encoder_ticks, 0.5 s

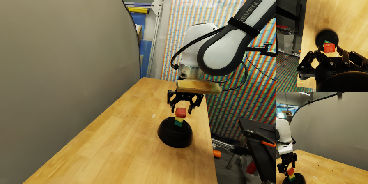R joints 13 19 -16 -139 10 156 56, 491 -40 137, 0 0 -100, 93 37 0, 66. Camera 459 462 463, 40 -80 -45, -89 -46 3
2190,2259,1867,470,2161,3827,2688,66

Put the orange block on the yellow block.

2205,2217,1849,463,2134,3795,2708,75
